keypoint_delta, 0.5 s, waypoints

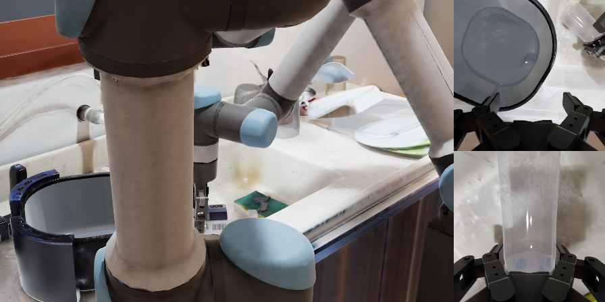R -64 700 1218, -5 100 0, -14 0 99, 61. L -132 442 989, 0 100 0, 67 1 74, 85. Camera 636, 0 40 92, 100 0 0

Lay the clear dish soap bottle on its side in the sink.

R501480500506499475499501522 L500500500497500497503500504
